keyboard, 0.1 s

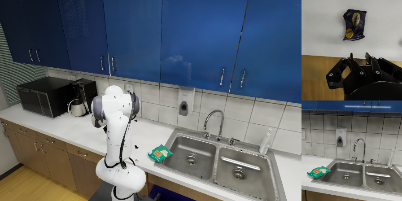R -295 834 1120, 5 99 11, 94 -1 -33, 50. Camera 962, 0 41 91, 100 0 0

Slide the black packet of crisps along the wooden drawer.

> x1
